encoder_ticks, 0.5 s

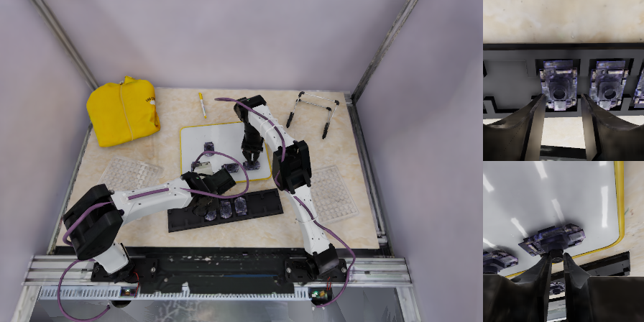R joints 25 149 139 -88 2 39, 385 -106 37, -14 -9 -99, -23 -97 13, 13. L joints -55 99 63 -43 -17 -65, 201 45 45, 33 2 -94, 19 -98 5, 36. Camera -82 -48 931, 46 -2 -89, 0 -100 2
2332,3742,3625,1041,2073,2490,13,1420,3178,2765,1555,1856,1306,36

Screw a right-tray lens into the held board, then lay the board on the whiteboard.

2332,3742,3625,1041,2073,2490,0,1418,3212,2767,1554,1854,1295,36
